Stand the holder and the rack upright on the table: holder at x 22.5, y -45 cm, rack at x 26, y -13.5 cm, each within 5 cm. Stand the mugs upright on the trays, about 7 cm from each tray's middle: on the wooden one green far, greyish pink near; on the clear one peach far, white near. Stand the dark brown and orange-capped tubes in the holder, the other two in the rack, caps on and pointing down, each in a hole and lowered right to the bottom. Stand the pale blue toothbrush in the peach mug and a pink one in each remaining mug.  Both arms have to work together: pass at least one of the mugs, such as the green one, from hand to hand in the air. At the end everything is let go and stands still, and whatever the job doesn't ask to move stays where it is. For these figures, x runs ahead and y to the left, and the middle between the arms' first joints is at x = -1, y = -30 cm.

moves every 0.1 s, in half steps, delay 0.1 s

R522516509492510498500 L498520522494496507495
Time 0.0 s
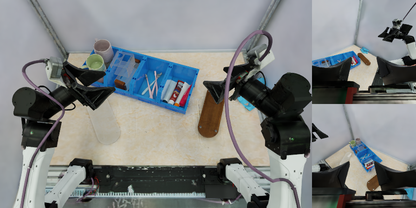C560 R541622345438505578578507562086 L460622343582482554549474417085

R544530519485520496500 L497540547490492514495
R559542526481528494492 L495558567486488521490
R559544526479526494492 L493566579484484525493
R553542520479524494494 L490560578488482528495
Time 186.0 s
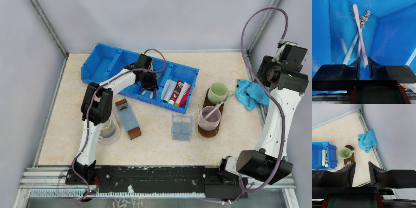C560 R603665370527568568593501462045 L494734408541584536591460490023

L503528484497504503500
L503518490497502503494
L500512494499502502494
L500512494497502503491
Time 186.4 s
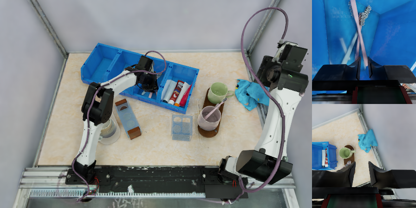C560 R603665370527568568593501462045 L495737407541584535591460489020

L498510493497502503495
L495510494497500503492
L491510495497500503495
L491510495497500503486
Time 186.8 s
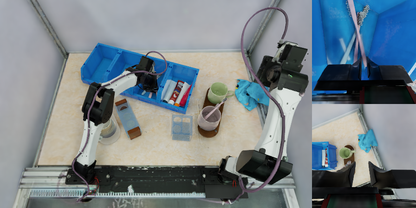C560 R603665370527568568593501462045 L496737407542584535591460488014

L491508495497500503486
L491510495497500503487
L491508495
L493508496
L493508494
L493508494
L495508494
L495508494
L496508493
L496508493
L496508493
L496508493
R474506509499494510500 L487486494
R451510519496488522500 L479466494
R425516528492482533500 L472440496498502506490
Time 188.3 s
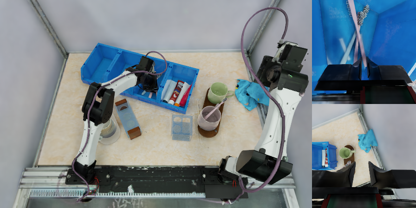C560 R602665370526569568593502463045 L496737407542584535591460488013

R406520535490480541500 L468416497502504509490
R422516525491484537500 L469412499502502509490
R419514520491484539500 L476384510511504514490
R415512521490484541500 L486354525523506515490
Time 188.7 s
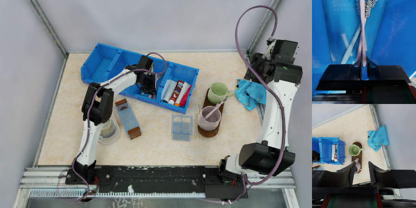C560 R591668376509574567595514471045 L492737402536589527593466488012

R430506517492488533500 L498358535526504510490
R445506511495490526500 L504378535526504503490
R441506510492490529500 L505382520524506505490
R426506518492486535500 L507366512526510510490
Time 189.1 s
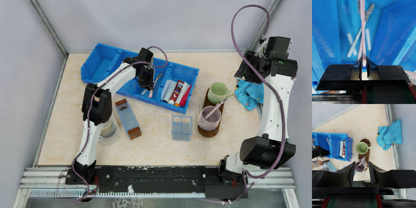C560 R583670378496576564594525476045 L488727404528592528596475485011

R427508520492486533500 L516364517529510507490
R421512521489484536500 L521368498528516498490
R422510519489484536500 L517384472524520490490
R422504519491484537500 L514386458521522485490
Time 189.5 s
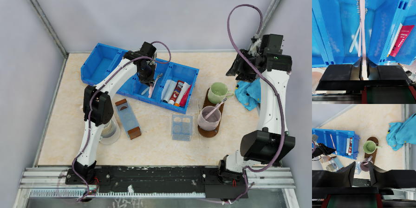C560 R574672382482577561591537481045 L489717402524592530596483476011

R419506520491482537500 L519362449526524476490
R440500512493488529500 L530354475532518470490
R440496514495488530500 L538350469532522463490
R436494519495488530500 L545356467533524460490
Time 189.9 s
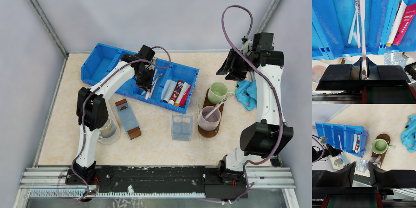C560 R565674384467577555586548485045 L486713392526593526593483468011

R426496524496484534500 L545362453529528458490
R418500530495482538500 L547356445529532457490
R439496522497486530500 L548364470531524459490
R441494522497488530500 L547364468531524457490
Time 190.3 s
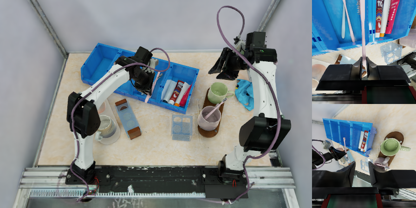C560 R557676387454574550581558488045 L488705383535591523587477457011

R430494525496484534500 L541384487528516462490
R411498532494480542500 L537400494524512467490
R419498528495482538500 L535404508525508470490
R417498528495482540500 L533410514525504472490
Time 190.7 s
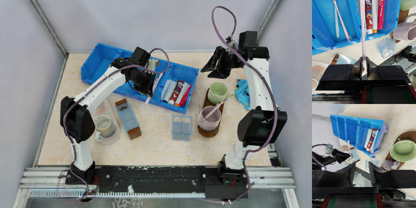C560 R548678391442568544573568491045 L489701378542588522583473451011

R414490529496480543500 L533410514524504474490
R424490524495482538500 L532410513524504474490
R420498524493480540500 L530414513524502476490
R427492522495482540500 L523426515521502479490
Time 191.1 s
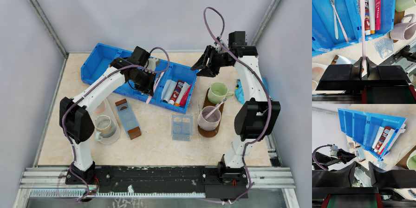C560 R537680395429560537563578493045 L491698378546585524581471449011

R429486523497484539500 L516448515515500486490
R446484515497486530500 L511474514507498492490
R452486513496488528500 L504498509
R458488509497488526500 L499512504
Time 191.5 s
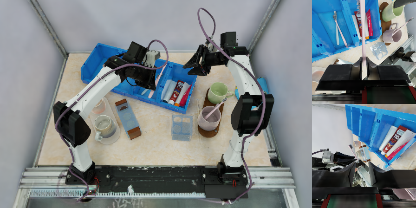C560 R529681398420551532552585495045 L493688380554578531577469445011

R460488509497488524500 L498514501
R460490507498488522500 L498514501
R465492504496488520500 L498512501
R470494504495490517500 L498512501
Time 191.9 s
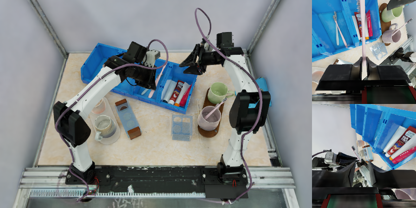C560 R525681400415545529546589496045 L494688380554578531578468445011

R472494504495490517500 L498512501
R472492504495490517500 L498512501
R474490503497490516500 L498512499
R479488500498492514500 L498510499
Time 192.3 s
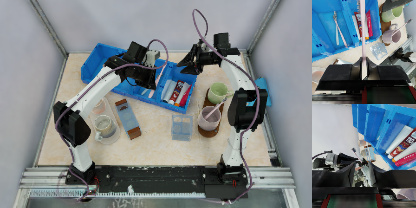C560 R522682401413542526542591495045 L494688380554578531578468446011

R486484498499494510500 L498508499
R488484497499494510500 L498506499
R491486495500494508500 L498504499
R491488495500494508500
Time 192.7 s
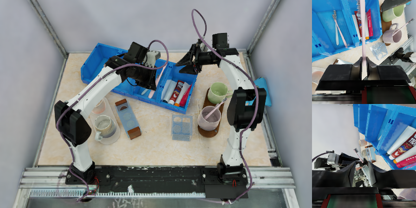C560 R521682402412540525540592495045 L494689380553579530578468446011

R491490495500494506500
R492494498499496504500
R496496499
hold
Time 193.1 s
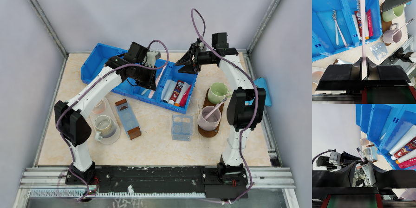C560 R519681401410537523537593496045 L494689380553579530578468446011

hold
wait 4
R484506504
R466510509
R450512513
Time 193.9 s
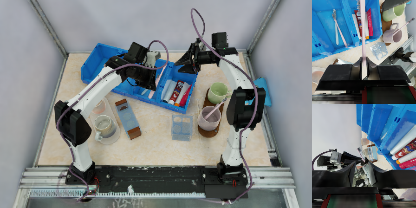C560 R519680401410537523537593496045 L494690380553579530578468446011

R445514517
R456512523505504497500
R467508526505506497500
R476508526505508497500
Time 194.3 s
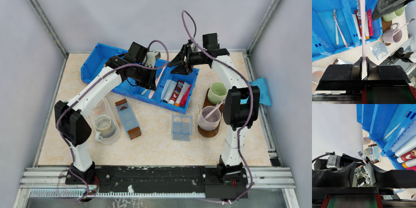C560 R510682401409536519536593494045 L494690380553579530578468446011

R480506525507508498500
R481506522507508496500
R486504519507506496500
R486508519506506495500
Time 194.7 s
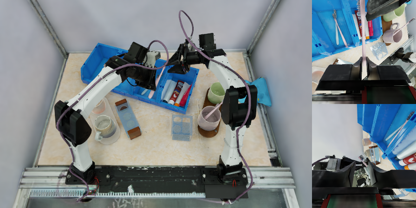C560 R507682402409536520536593494045 L494690380553579530578468446011

R484508518505506497500
R484508518505506497500
R489506518505506497500
R493504517507506496500
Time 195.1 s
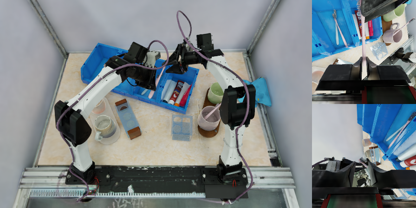C560 R505683403409536520536593494045 L494690380553579530578468446011

R497504516507506496500
R499504516507506496500
R500502515507504498460
R500502515507504498460
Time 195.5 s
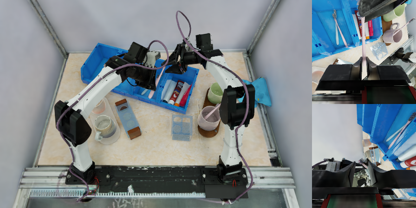C560 R505683403409536520536593494039 L494690380553579530578468446011

R499502512505504497469
R499502510505504497484
R502502509505504497484
R502502509503504497484
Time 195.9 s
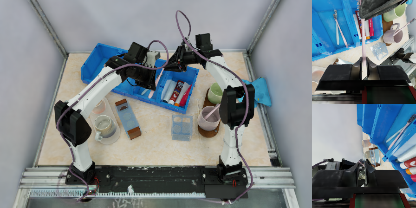C560 R504683404409536521536593495017 L493690380552579531579469447011

R502500507 L501498496
R503500505 L501498496
R503500505 L503498497
R503500505 L504498495
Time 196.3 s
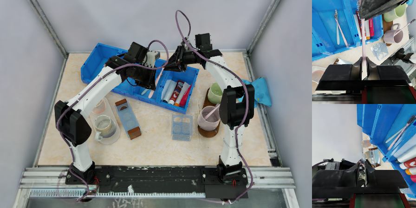C560 R504683404410537522537593495017 L493690380552580531579469447011

R503500503 L503498497
L501498496
L501498496
L501498496
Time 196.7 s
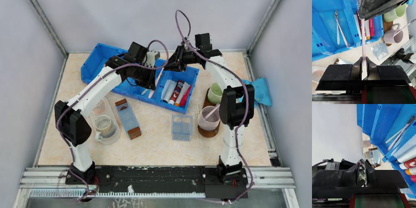C560 R504683404410537522537593495017 L493690381552579531579469447011

L501498496
L501498496
L501498496
L501498496
L501498496
L501498496
L501498496
L501498496
L501500496
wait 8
L501500496500502500518
L501500496500502500518
L501500498500500500516
R499498496 L496500507505496504500
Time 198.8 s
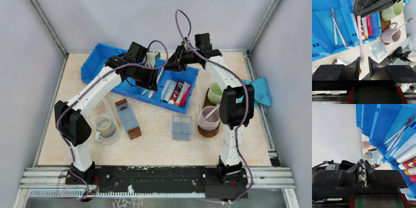C560 R504684405411538524538592495017 L494690379555579528577466446027

R499498496 L493502510505496504500
R499498496 L495502511505496504500
R499498496 L495502509505496504500
R499498496 L495500511505496504500
R499498496 L495500511505496504500
R499498496 L490488507505496504500
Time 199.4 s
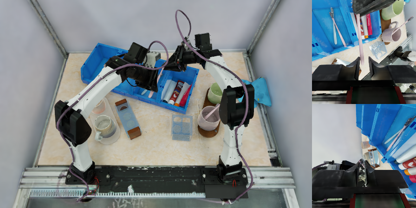C560 R504684405411538524538592496017 L494690379554579528577467446028

R499498496 L483480501
R516508509 L479468494
R531520522 L474458488
R555514525506504487490 L475476515507494504500
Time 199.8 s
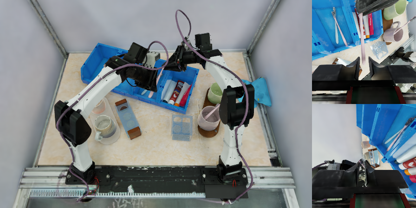C560 R505683405410537524537593496017 L493690379552580529578469446028

R574510519511510476490 L480496546510488509500
R555508504509508476490 L487502550510490507500
R549500498510508472490 L489520568511486512500
R546490493513510470490 L488542582510482515500
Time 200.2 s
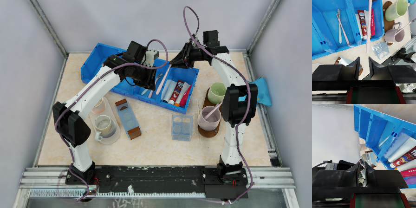C560 R513685410414541529543590497017 L491688380549581533580473447028

R554476493516512467490 L489554601511480518500
R548474491514510473490 L491542589511482514500
R554466493517512472490 L488538590513482514507
R555466491517512470490 L488534592514480515507
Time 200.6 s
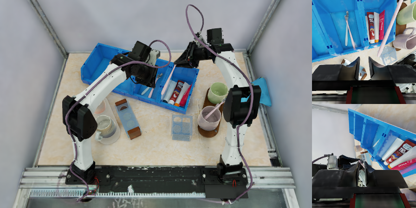C560 R519684410420549534552585499017 L490696389539584537585481452029

R561468491518514466490 L490536605518480516505
R550472492517510472490 L491534589515482513500
R555470491517510470490 L485542587513482514500
R557472492516512467490 L484542591514480517500
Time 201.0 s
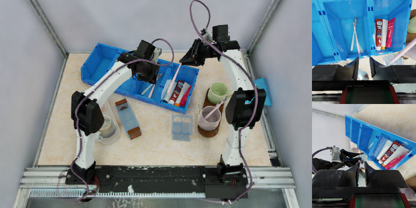C560 R526681410427555541561579502017 L490702398531585543589490456035

R563472491517514463490 L486542606516478517500
R553474490515512471490 L485536587513480514500
R565470492516514465490 L481528559507486510500
R578470491519516458490 L480512534505490506500
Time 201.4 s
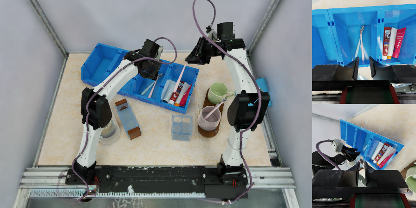C560 R532679410436561548570571503017 L491708409522584549592498462035

R593472494519518449490 L484498527506492502500
R604470493519520443490 L484496525506492502500
R607472492517522440490 L486496525504494499500
R609478490515522440490 L489498522504494499500
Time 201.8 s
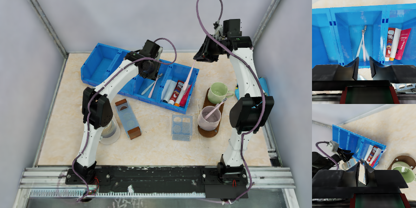C560 R543677411452567557582557502017 L489709410520584550593500463035

R610486486512524439490 L493502517
R614488489510524438490 L498510508
R609488490509524440490 L504512501
R599488489508522444490 L504506499
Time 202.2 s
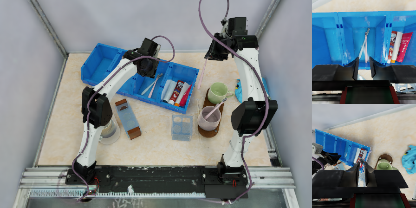C560 R556676412475573564593536496017 L487709413518583552594501466035

R587484488508518450490 L505500497
R567484486507514462490 L505496497
R558488486505512468490 L505496497
R553494489504512472490 L503498497
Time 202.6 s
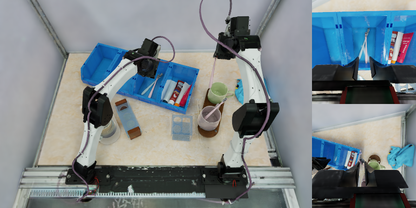C560 R565675412492573568598519491017 L488709413518583552594501466035

R551498490503512474490 L503498497
R548496493503510474490 L503498497
R546492493505510476490 L503498497
R543488494505510476490
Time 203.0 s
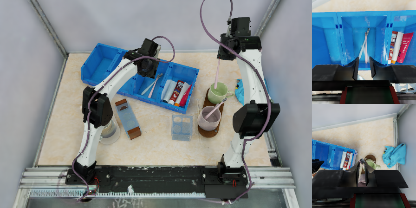C560 R569676411499574568599511489017 L488709413518583552594501466035

R544488492507510477490
R540488493506510479490
R534488491505508483490
R527486493504508485490
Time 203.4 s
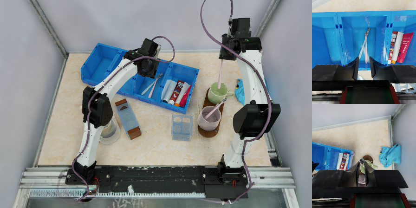C560 R572676411505573568599506487017 L488709413518583552594501466035

R523488492504506487490
R521488492503506488490
R519488493503504488490
R515490492503504490490
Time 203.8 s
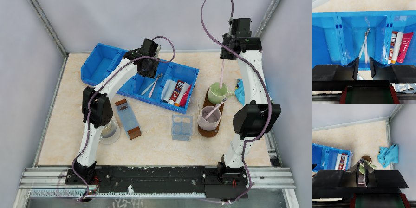C560 R573675411508572569599503486017 L488709413518583552594501466035

R512492495502504494490
R507498498
hold
R499504502
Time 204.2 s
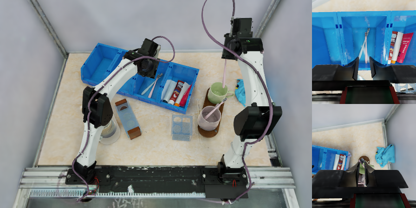C560 R575674410511571570599500484017 L488709413518583552594501466035

R498504501
R498504501
R498504501
R498504501
R498504501
R498504501
R498504501
R498504501
R498504501
R498504501
R498504501
R498504501
R498504501
R498504501
R498504501
R498528501 L505528497491500504500
R498554501 L511558497481500507500
R498576499 L518588497474498509489
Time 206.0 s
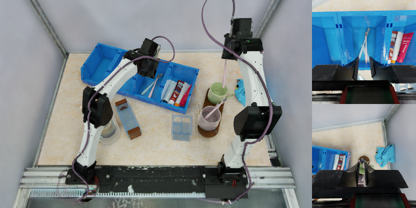C560 R575676411512572569599500484017 L488708413518583552594501466035

R497572495 L517622490465498513489
R498526499513498500490 L508622479464500515492
R498502499521498500490 L505610474471500512500
R498490499523500500490 L503588474479502508500
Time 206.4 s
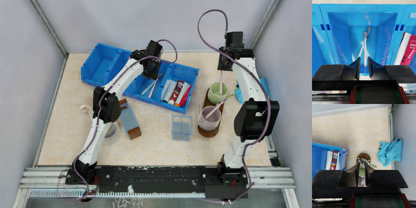C560 R575693409511577562599498484017 L490721415514589543595501468024

R497490495519500499490 L506564481486502504500
R499496498515500500490 L506570485489502503500
R498498499515500500490 L506576487491502502500
R499498498513500500490 L505576489493502502500
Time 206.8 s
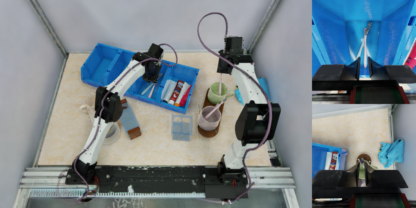C560 R575696408511575566599499484017 L490726413512591539595502468024

R499492498511500499490 L509566492
R498482499513500500490 L513542500
R498480501513500500490 L514534502
R499484498510500501490 L511532499
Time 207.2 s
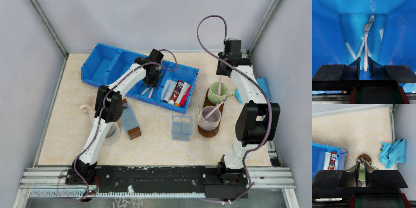C560 R575699408511574566599499484017 L489734412510592537595502467024

R499484498508500500490 L509532496
R499484496508500500490 L509530496
R497484495506500500490 L508532494
R497484495506500500490 L507528492
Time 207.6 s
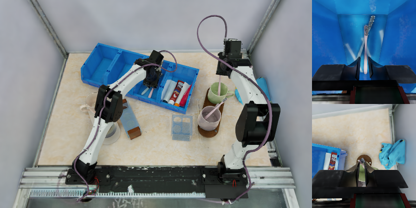C560 R575699408511573567599499484017 L489736413511592538595502468024

R498484493 L507524492
R499486496506500500516 L506518493
R501486498504500499516 L506516493
R499490502504500501515 L506516493
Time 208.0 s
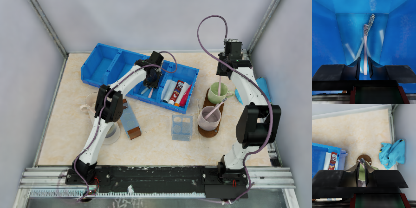C560 R575698407511572569599500484023 L489737413511592538595502467024

L506516493
L506516493
L504516493
L503514490
